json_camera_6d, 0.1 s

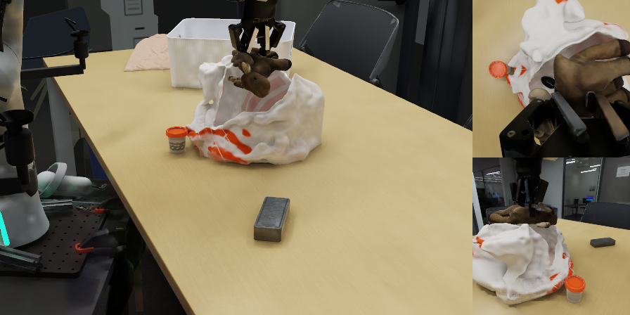R 40 -227 1478, -10 84 53, 88 -17 44, 43. Camera 591, 0 -92 -40
{"arm": {"position": [0.040, -0.227, 1.478], "rotation": [-0.459, -0.515, 0.724, 0.882, -0.168, 0.440], "gripper": 0.043}}

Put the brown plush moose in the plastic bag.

{"arm": {"position": [0.043, -0.180, 1.502], "rotation": [-0.475, -0.508, 0.718, 0.875, -0.192, 0.444], "gripper": 0.004}}
